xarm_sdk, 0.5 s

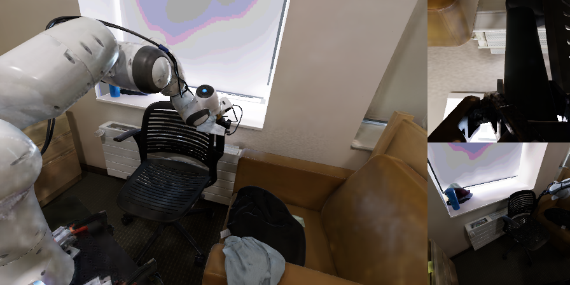R 865 163 48, 65 17 -74, -30 95 -4, 53. Camera 20 -416 523, 71 52 -48, 62 -78 8
arm.set_servo_cartesian([865.0, 163.3, 48.4, -177.0, 42.5, -160.7])
arm.set_gripper_position(509)

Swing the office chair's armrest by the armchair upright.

arm.set_servo_cartesian([868.7, 172.7, 38.2, -179.9, 34.8, -163.6])
arm.set_gripper_position(121)
